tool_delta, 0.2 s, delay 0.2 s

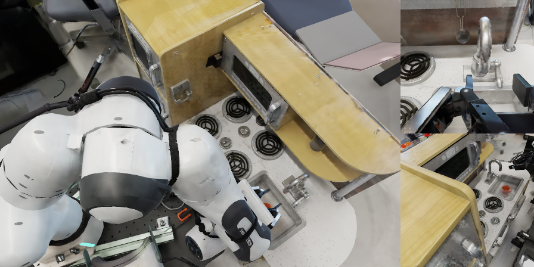R 230 968 247, 73 47 49, 56 0 -83, 52. Camera 1149, 0 90 44, 100 0 0

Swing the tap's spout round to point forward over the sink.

R501498499500500500500
